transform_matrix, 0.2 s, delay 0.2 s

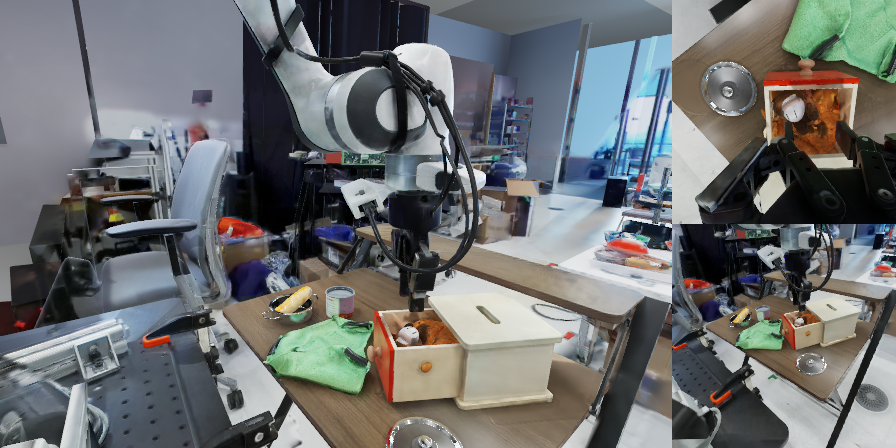R 622 -46 151, 1 -1 -100, 42 91 0, 44. Camera 284 -402 387, 48 84 -24, 87 -50 0
matrix: -0.906 0.423 0.009 0.622 0.423 0.906 -0.006 -0.046 -0.010 -0.001 -1.000 0.151; gripper: 0.044

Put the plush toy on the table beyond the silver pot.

matrix: -0.906 0.423 -0.001 0.621 0.423 0.906 0.001 -0.044 0.002 0.000 -1.000 0.148
